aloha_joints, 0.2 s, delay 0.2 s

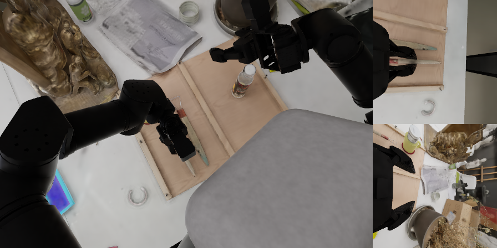R joints -15 -44 5 -126 -95 66 -54, 491 -230 253, 70 12 -70, 17 -99 0, 92. L joints 91 164 50 -88 4 -19 -52, 279 22 49, -34 -2 -94, -6 100 0, 14. Camera 155 62 898, 23 -11 -97, -45 -89 0
[1.591, 2.868, 0.874, -1.530, 0.064, -0.323, -0.909, 0.15, -0.255, -0.774, 0.093, -2.202, -1.662, 1.150, -0.942, 1.00]

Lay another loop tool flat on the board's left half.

[1.710, 2.913, 0.916, -1.375, -0.028, -0.421, -0.926, 0.43, -0.255, -0.774, 0.093, -2.202, -1.662, 1.150, -0.942, 1.00]
